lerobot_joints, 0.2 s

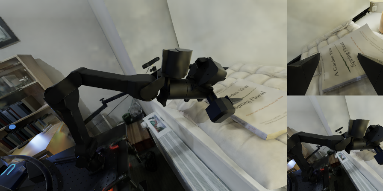R joints -15 110 79 6 -11 23, 555 -110 190, 90 -4 -42, -23 -87 -42, 79. Camera 322 -384 411, -1 91 -42, 91 -17 -38
{"j1.pos": -14.6, "j2.pos": 110.2, "j3.pos": 78.7, "j4.pos": 5.8, "j5.pos": -11.1, "j6.pos": 22.7, "grip.pos": 92}

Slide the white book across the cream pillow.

{"j1.pos": -14.5, "j2.pos": 113.5, "j3.pos": 83.8, "j4.pos": 3.4, "j5.pos": -11.3, "j6.pos": 18.8, "grip.pos": 94}
